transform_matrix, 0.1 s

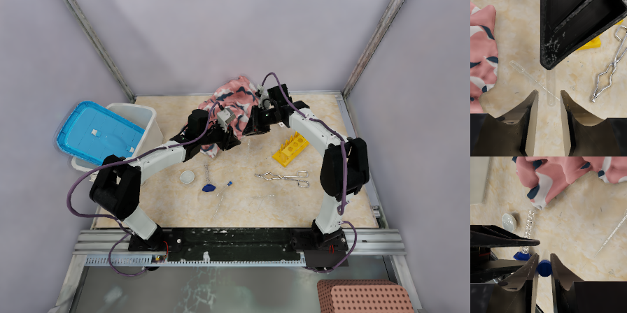R 389 -47 166, 28 72 -64, 27 -70 -66, 11. L 363 -7 152, 40 -83 -38, -85 -49 18, 23. Camera -107 -23 859, 48 3 -87, 0 -100 -3
right matrix: 0.921 0.273 0.278 0.389 -0.010 -0.697 0.717 -0.047 0.390 -0.663 -0.639 0.166; gripper: 0.011
left matrix: 0.341 -0.850 0.401 0.363 -0.250 -0.493 -0.833 -0.007 0.906 0.184 -0.381 0.152; gripper: 0.023

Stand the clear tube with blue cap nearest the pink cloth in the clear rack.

right matrix: 0.905 0.279 0.320 0.403 -0.012 -0.738 0.675 -0.064 0.424 -0.615 -0.665 0.166; gripper: 0.000
left matrix: 0.386 -0.833 0.398 0.330 -0.329 -0.527 -0.784 0.013 0.862 0.171 -0.477 0.149; gripper: 0.024
